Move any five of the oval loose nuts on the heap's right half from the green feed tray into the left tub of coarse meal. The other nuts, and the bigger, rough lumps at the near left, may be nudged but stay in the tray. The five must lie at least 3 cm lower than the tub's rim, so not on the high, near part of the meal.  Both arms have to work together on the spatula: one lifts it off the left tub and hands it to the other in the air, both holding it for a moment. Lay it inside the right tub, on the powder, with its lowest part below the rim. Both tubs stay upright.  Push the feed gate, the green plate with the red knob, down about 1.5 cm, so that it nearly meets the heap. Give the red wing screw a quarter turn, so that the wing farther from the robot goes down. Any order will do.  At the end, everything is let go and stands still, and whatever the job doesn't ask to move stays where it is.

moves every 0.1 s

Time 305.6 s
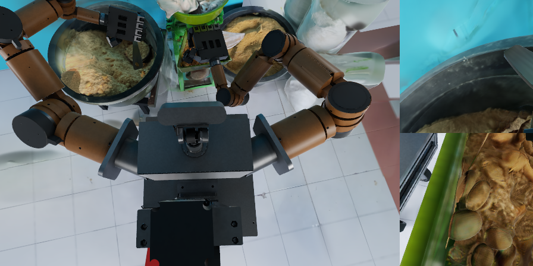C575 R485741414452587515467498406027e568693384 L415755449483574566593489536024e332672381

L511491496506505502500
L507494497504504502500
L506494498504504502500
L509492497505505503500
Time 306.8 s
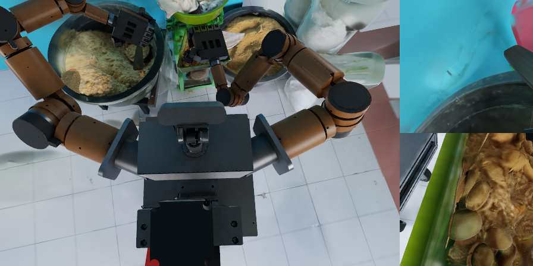C575 R485741414452587515467498406027e568693384 L427745445492554584599497512024e337663380

L507494497504504502500
L507494497504504502500e499500500
L506495497503503502500e499501500
Re502507502 L506494498503503502500
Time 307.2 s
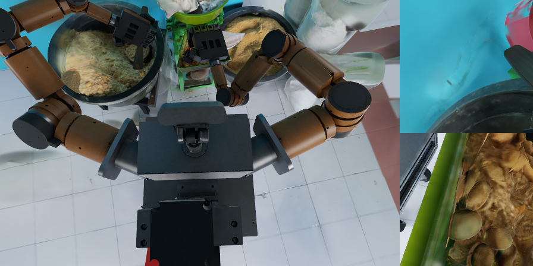C575 R485741414452587515467498406027e568693384 L430743444495550587600499507024e338662380

Re502507502 L505495498503503502500
L505496498503503501500
L504497498503502501500
L504497498502502501500
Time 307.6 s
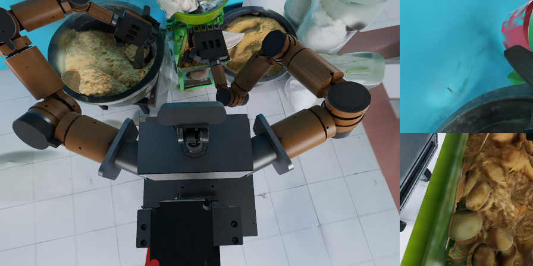C575 R485741414452587515467498406027e569694384 L432741443497545589600502503024e340660379

L504497499502502501500
L502498499
L502498499501501501500e498503501
L502498499501502501500e498504502
